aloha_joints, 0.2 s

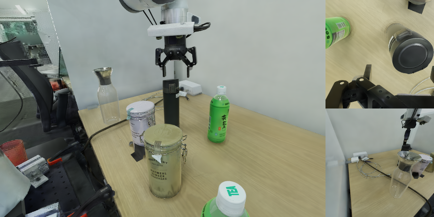R joints -10 11 9 -123 -2 135 -30, 566 -9 229, 0 -2 -100, -49 87 -1, 88. Camera 133 -426 380, 59 69 -42, 74 -67 -5
[-0.166, 0.187, 0.158, -2.140, -0.030, 2.348, -0.531, 1.00]

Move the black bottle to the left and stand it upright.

[-0.171, 0.096, 0.162, -2.135, 0.004, 2.244, -0.553, 1.00]
